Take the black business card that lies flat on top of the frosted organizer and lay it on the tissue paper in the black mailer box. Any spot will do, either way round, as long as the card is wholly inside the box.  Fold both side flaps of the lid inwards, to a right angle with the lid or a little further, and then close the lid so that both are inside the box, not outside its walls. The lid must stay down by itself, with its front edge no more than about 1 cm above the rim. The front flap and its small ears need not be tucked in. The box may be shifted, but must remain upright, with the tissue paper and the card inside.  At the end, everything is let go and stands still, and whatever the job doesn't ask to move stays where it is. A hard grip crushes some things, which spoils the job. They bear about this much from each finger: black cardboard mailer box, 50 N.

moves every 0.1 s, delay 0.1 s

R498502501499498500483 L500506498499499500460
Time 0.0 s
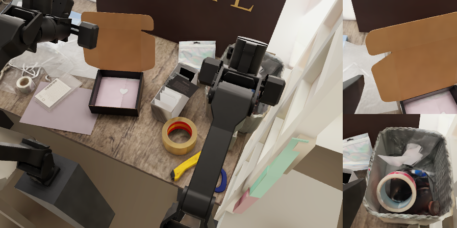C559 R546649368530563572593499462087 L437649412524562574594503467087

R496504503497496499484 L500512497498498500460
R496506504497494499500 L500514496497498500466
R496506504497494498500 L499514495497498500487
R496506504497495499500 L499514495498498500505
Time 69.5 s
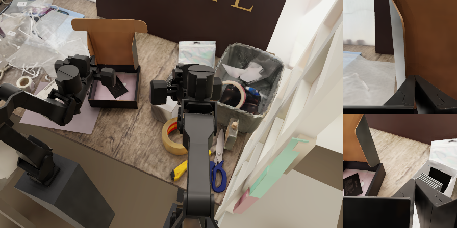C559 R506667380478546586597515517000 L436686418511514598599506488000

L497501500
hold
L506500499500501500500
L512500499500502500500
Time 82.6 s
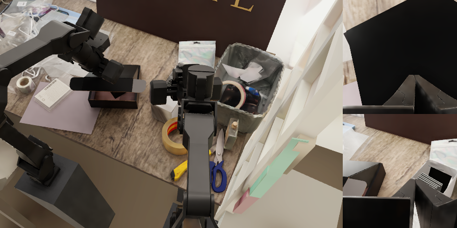C559 R506667380478546586597515517000 L447688402515593533588502452000

L499509494500501500500
L500512494
L500515493500502500500
L500514493
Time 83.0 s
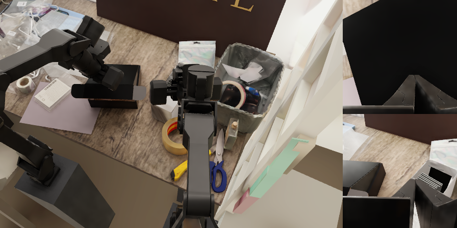C559 R506667380478546586597515517000 L447692399516593533587502451000

L499513494
L499511495
L500511495500501500500
L501509496
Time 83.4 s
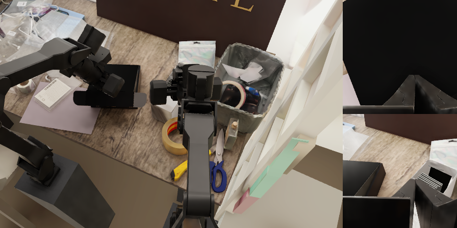C559 R506667380478546586597515517000 L447697397516593533587502450000

L500509497
L499509498
L500508498
L500507498
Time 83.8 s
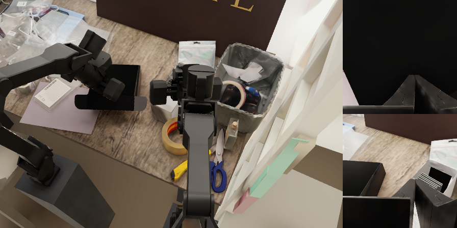C559 R506667380478546586597515517000 L447700396517593533586502449000

L500507498
L500507499
L500506499499501500500
L499505499
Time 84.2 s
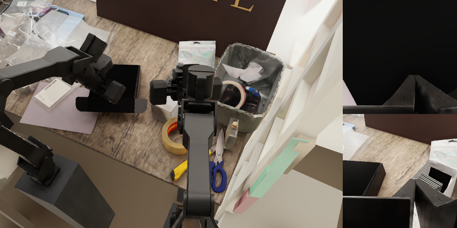C559 R506667380478546586597515517000 L447703395517593533586502449000

L499505498
L500506498
L500506499
L500505500
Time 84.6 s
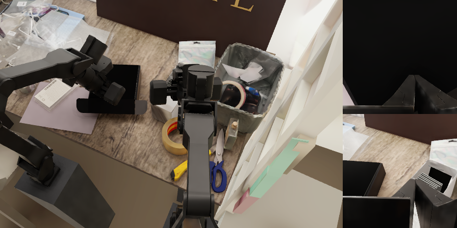C559 R506667380478546586597515517000 L447705395517593533586502449000

L500505499
L500505499
L500506499
L500506499
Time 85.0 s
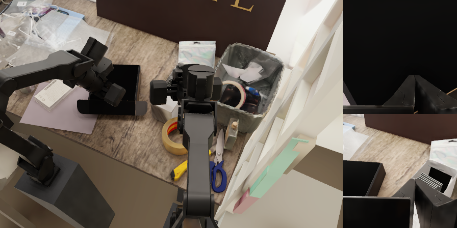C559 R506667380478546586597515517000 L447706395517593533586502449000

L500505499
L499505498
L498504498
L499504498
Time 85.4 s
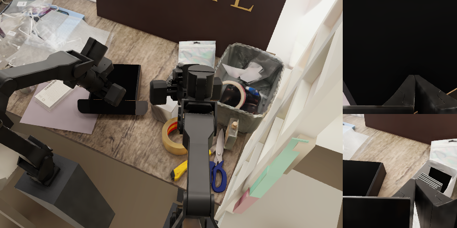C559 R506667380478546586597515517000 L447706396518592534586502449000

L499504498
L499504498
L499504498
L499504498
L499504498
L499504498
L499504498
L499504498
L499504498
R499500500500500500540 L498498498499500501540
R500500500500500499540 L498492498500500500540
R500500500499500499540 L497488498500500500540
R500500500500500500540 L498485499500499500540
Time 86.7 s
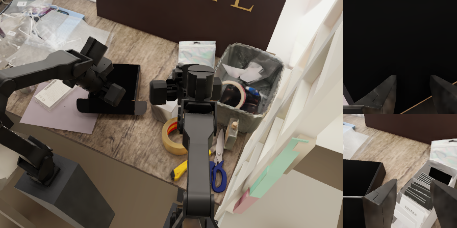C559 R506667380478547586597514517039 L447705395518593533586502449039

R500500500500500500538 L498485500500499499538
R500501500500500500526 L498488499501500499526
R500499500500500500505 L496489500502499498505
L494488500502497497500
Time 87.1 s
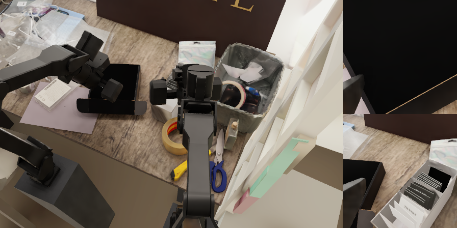C559 R506667380478547586598514517087 L445699395518592534587502450086

L492488500502497497500
L491488501503497496500
L491488500503497496500
L492490500502497497500
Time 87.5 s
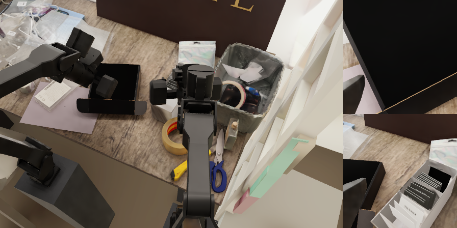C559 R506667380478547586598514517086 L442694395521590538589499454086

L493490499502497497500
L492490500502497496500
L491489500503496496500
L491491500503497497500
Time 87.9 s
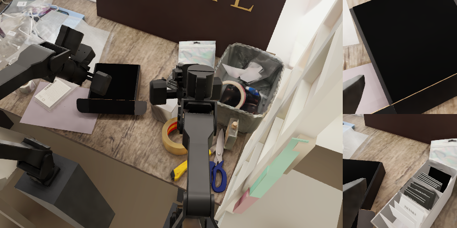C559 R506667380478547586598514517086 L439690395524587542590496457086

L493492500502497497500
L493493500502498497500
L495494499501498498500
L495495499501498498500
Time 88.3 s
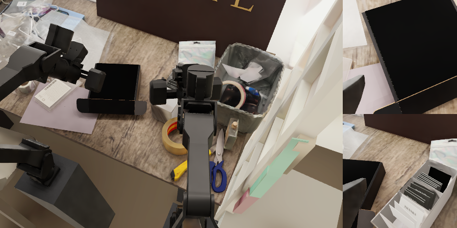C559 R506667380478547586598514517086 L436686396525585546592494461086

L496495500502498498500
L495495500502499498500
L496495500501499498500
L496496500501499498500
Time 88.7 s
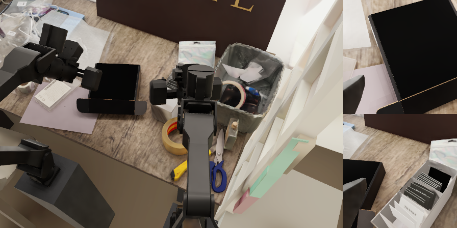C559 R506667380478547586598514517086 L434684396527583549593492463086

L497496500
L497497500501499499500
L497497500
L497497500501499498500
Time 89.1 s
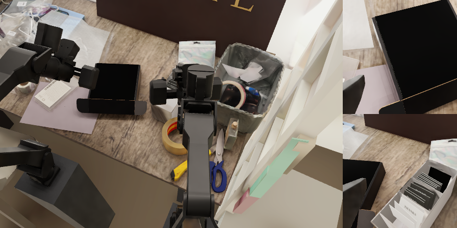C559 R506667380478547586598514517086 L433682396527582550593491464086

L497497500
L497497499501499498500
L497497499
L497497500501498499500
